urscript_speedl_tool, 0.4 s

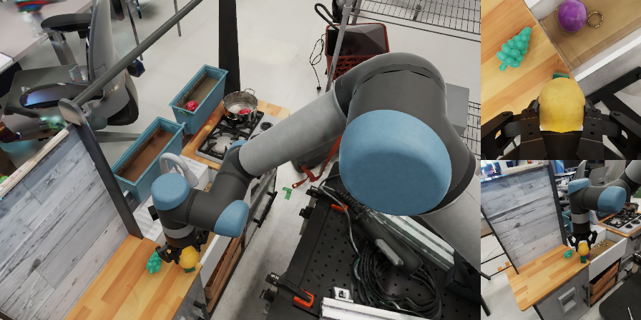R -138 875 411, 1 100 -1, 86 0 52, 42. Camera 975, 0 77 64, 100 0 0

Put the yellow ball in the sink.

speedl(in_tool([0.151, 0.238, 0.014, 0.02, 0.02, 0.11]), a=5)
rq_move(249)
